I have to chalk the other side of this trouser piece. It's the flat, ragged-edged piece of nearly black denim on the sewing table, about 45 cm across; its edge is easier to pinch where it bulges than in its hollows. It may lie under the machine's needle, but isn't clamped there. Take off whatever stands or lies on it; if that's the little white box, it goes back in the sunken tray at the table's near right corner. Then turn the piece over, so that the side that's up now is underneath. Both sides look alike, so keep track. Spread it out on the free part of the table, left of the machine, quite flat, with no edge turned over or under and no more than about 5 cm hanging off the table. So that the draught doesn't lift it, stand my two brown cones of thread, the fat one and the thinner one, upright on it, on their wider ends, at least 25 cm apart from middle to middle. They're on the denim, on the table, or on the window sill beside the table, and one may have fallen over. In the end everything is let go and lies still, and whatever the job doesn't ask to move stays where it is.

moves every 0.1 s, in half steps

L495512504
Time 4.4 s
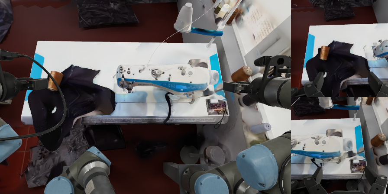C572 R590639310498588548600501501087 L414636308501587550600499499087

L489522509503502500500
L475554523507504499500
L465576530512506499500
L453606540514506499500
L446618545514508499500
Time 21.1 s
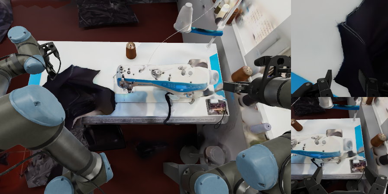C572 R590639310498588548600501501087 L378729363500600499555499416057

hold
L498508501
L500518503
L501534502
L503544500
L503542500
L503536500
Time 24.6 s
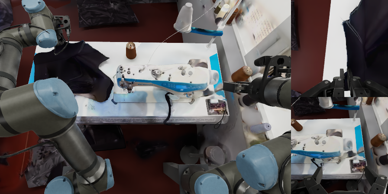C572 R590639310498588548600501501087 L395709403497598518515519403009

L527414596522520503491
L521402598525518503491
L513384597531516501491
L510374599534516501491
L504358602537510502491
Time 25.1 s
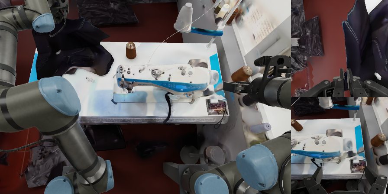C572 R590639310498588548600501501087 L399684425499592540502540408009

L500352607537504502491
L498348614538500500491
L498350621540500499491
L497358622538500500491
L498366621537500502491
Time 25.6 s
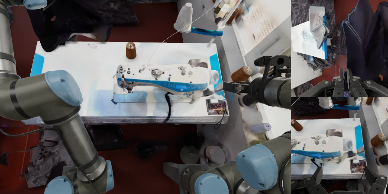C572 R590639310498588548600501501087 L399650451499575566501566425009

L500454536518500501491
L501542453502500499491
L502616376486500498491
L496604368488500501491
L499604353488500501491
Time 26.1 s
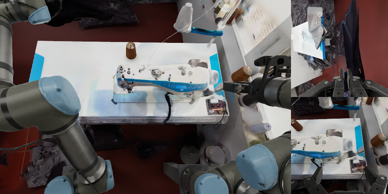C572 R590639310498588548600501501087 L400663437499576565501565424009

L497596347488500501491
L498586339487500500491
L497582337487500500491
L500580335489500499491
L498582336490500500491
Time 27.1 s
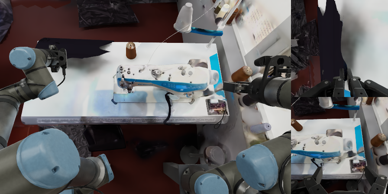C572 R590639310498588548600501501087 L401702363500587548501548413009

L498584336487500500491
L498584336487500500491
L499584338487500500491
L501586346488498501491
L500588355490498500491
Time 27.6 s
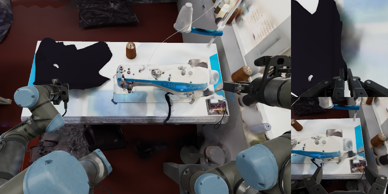C572 R590639310498588548600501501087 L401722326499592539501539408009

L499586386490500500491
L497582408492500499491
L498564443493500501491
L498548456
L498522481
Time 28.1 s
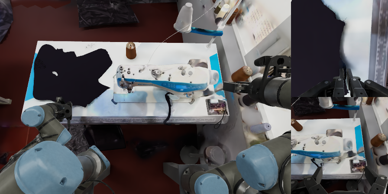C572 R590639310498588548600501501087 L401737310499594534501534406009

L498510491
hold
hold
hold
R511510507499496498500 L500500500500500500524
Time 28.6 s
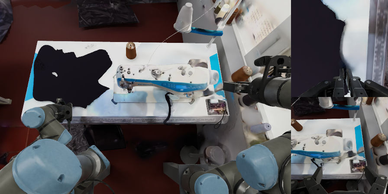C572 R590640310498588548600501501087 L401737309499594534501534406009

R520520515496492495500 L500500500500500500524
R540540532495484491500 L500498500500500500524
R552552540493478488500 L499498498500500500515
R566564548492474486500 L499484498
R566564548490474487500 L499470496
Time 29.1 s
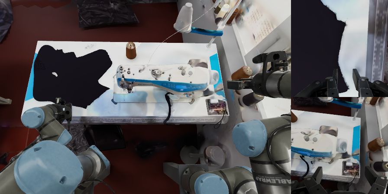C572 R600649318499590543599494516087 L401736309499594534501534406033

R566566548492476486500 L499430488497500500500
R564564549492476486500 L499402483
R564564549492474486500 L519394524493500501500
R564564549490474487500 L540410567490500500500
R567562549492474486500 L563448616487500500500
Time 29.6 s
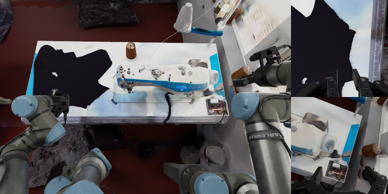C572 R615664329500593537592486536087 L406717315500596530501530404033

R565562550492474486500 L566474629490500500500
R567562549492474486500 L572498640490500500500
R565562550492474486500 L571494642490500500500
R567562549492474486500 L573496641489500499500
R565562550492474486500 L572494640489500499500
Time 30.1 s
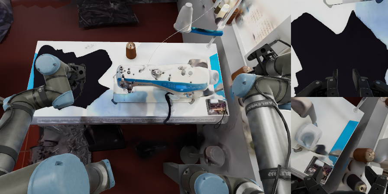C572 R630678340504595531581479555087 L421714346500598522502522402033

R567560549492474486500 L571496638490500500500
R565562550493474485500 L572496640490500500500
R567562549493474485500 L576496636490500500500
R567562549492474486500 L582494634490500500500
R567562549492474486500 L595492621488500501500
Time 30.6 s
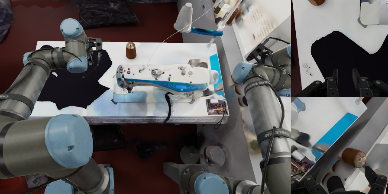C572 R645692351508596526566475571087 L438713377500599514502514401033

R567562549490474485500 L608492614487500500500
R564562549492476486500 L623492594487500500517
R565560550492476486500 L633490581489500499517
R551550539494480489500 L645490559490500500532
R539536530495484491500 L650488548490500500520
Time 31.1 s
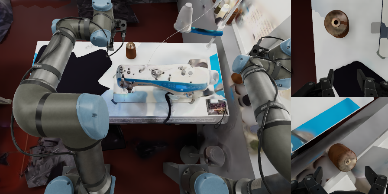C572 R658705361514597522549474583087 L467710397500600506502506400056

R518516514498494497500 L642490531490500500527
R509506508 L628490527490500500515
L591494515493500501515
L563496509
L527500502
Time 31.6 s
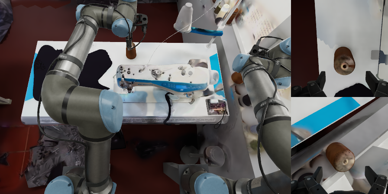C572 R660706362514597521547474584087 L489708401500600500502500400081

L513500500
hold
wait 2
R501504502496496501500 L500512500
R502508503491492505500 L500522500
R507520509479482512500 L498542501
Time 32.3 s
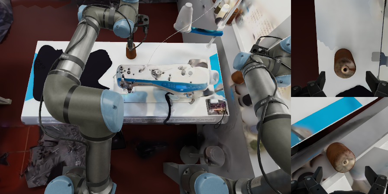C572 R660707362513597519546477586087 L490709402500600500502500400081

R511530511470478516500 L498558501
R511540514470476516500 L500568500
R509548511474480515500 L500570500
R505560506485488510500 L499554498
R502570503492496503500 L499540498
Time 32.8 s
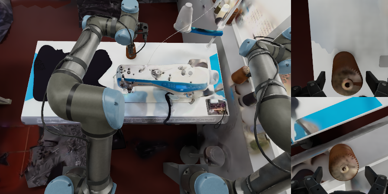C572 R662718365500600500533500594087 L490723402500600500502500400081

R500562500 L500518500500500500460
R500548500 L500510500500500500460
R500524500500498500460 L498504501500500500460
R500512497500498500460 L500502500500500500461
R500502497500500500460 L499502498500500500470
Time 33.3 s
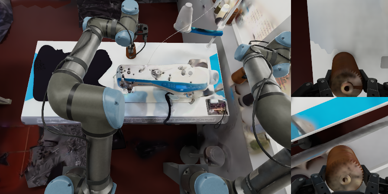C572 R662725365500600500533500595071 L490725402500600500502500400057

R500502497500500500468 L499504498500500500470
R500502497500500500468 L499502498500500500470
R499502498500500500468
hold
hold
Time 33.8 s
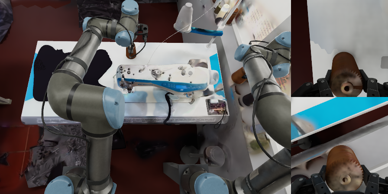C572 R662725365500600500533499594071 L490725402500600501502501400057

R499502496
R499502496
hold
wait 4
R499486498 L500488500
R498470497 L500474500
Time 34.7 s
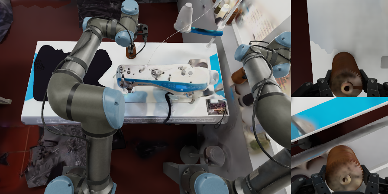C572 R662724365500600500533500594071 L490724401500600500502500400057

R496424498500494500490 L489436499
R496388501500488500490 L476404499
R481358482500482500490 L423414492
R466356463500482500490 L378448487
R437386420502480499490 L344480483
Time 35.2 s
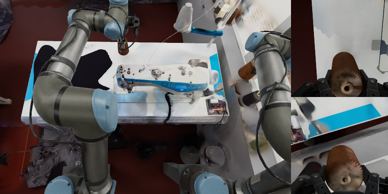C572 R658699360500600500523500597071 L475711399500600500502500400057

R420422392502480499490 L344488483
R406456368500480500490 L343492481
R407464369500482500490 L343492481
R406472368500484500490 L343492481
R405472366502484499490 L343494481
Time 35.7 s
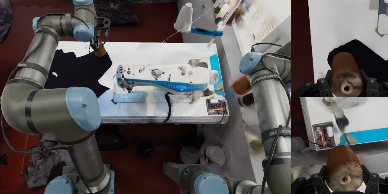C572 R637689332500600500509500600071 L440710395500600500502500400057

R397472372502482499490 L343494481
R389476379500482500490 L344494483
R377480396500482500490 L344494483
R367482406500482500490 L343494481
R353486427500480500490 L344494480
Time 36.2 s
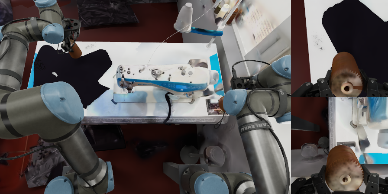C572 R610684308500600500495500600071 L405710391500600500502500400057

R348490439500482500490 L343494479
R339496461501482502490 L344494480
R338498472501482502490 L341494483
R335500485500482500490 L357518483
R338500488500484500490 L371540485
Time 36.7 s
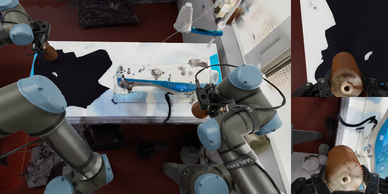C572 R574683300500600500481500598071 L371711387500600500502500400057

R349502489500486500490 L427558491
R361500492500486500490 L466564496
R399498495500490500490 L500552500
R430498499500492500490 L500540500
R472500499 L500518500500502500524
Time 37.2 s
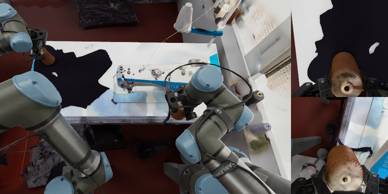C572 R550683299500600500473500596071 L364722386500600500502500400057

R486500501 L500510500500502500524
L500502500500500500524
L500502500500500500517
L500500500500500500505
hold
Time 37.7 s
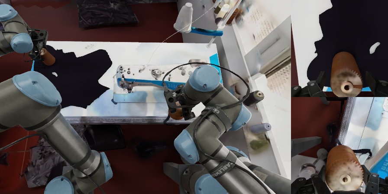C572 R549683299500600500473500596071 L364722386500600500501500400081

hold
hold
R484502500500498500490 L500486500
R470504501501494502490 L500472500
R428510506501488504490 L499430498
R398512509499484506490 L499396498
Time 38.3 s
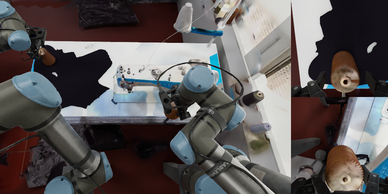C572 R541684299498600500468499595071 L364716385500600500501500400081

R361518511498478507490 L496378460506500501500
R348520510499476508490 L495384422513500500500
R339522512499472508490 L493400381520500500500
R339522512499472508490 L493412371524500501500
R339522512499472508490 L492422361524500501500
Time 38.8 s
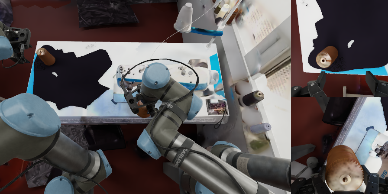C572 R506688302492600498450497587071 L363694365500599512501512401081

R341522511499474508490 L492424361524500501500
R341522511501474507490 L491424362524500501500
R340522514501474507490 L491426362524500501500
R341524521499472508490 L492432374521500501500
R343526530499472508490 L495438387520500500500
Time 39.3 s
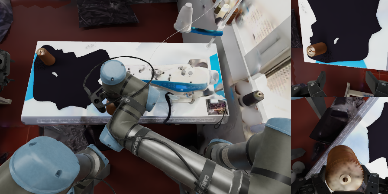C572 R470693306486599496434494575071 L362678335500596529501529404081

R348530543500476503490 L497456421513500500500
R352534555502482499490 L498468446510500500500
R363538575503488490490 L498486478
R373542587504492486490 L499492488
R383544600506494482490
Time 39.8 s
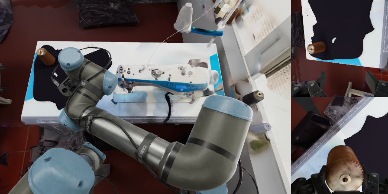C572 R438701321491599496425495566071 L361673326500594534501534406081

R389546605508494484490
R403560600506494485490
R414574591506494488490
R450582552502496493490
R480580523
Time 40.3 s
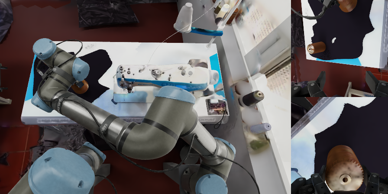C572 R419715339499600500422499563071 L361673325500594534501534406081

R503560500
R503546500
R503524500499500498516
R503514500499500498516
R503506500499500498516
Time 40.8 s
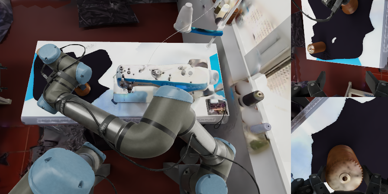C572 R420722339500600500422500563076 L361673326500594534501534406081

R500504500500500500511
R502504499
R500504500
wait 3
R500488500
R500476500
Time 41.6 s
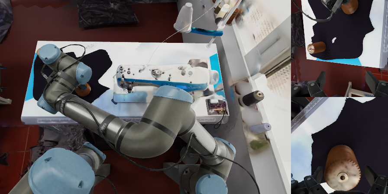C572 R420721339500600500422500563087 L361673326500594534501534406081

R500440500
R498408501
R498388501
R500390500
R500416500
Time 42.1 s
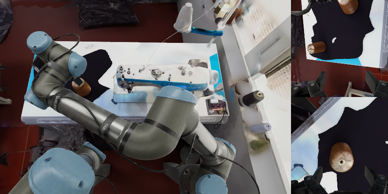C572 R420703339500600500422500563087 L361673326500594534501534406081

R500440500
R500472500
R500484500
R500494500
R500494500
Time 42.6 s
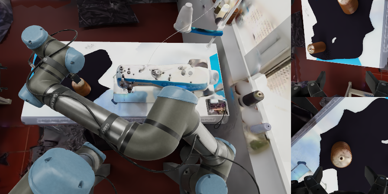C572 R420698339500600500422500563087 L361673326500594534501534406081

R500494500
hold
hold
hold
hold
